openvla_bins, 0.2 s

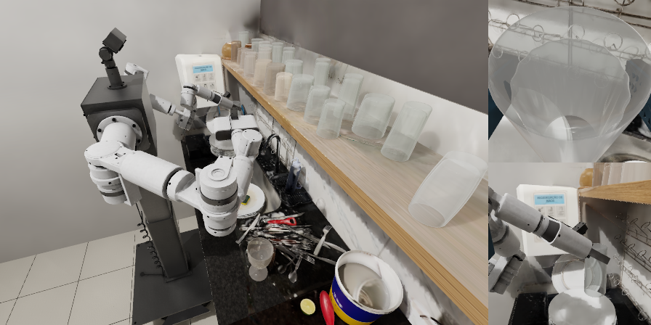R -56 -220 926, -18 -67 72, 98 -11 15, 93. L -48 -320 1295, 67 12 74, 61 48 -63, 61. Camera 1083, 0 -80 -60

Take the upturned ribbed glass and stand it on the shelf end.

128 128 128 128 128 128 254 121 127 98 129 143 138 56
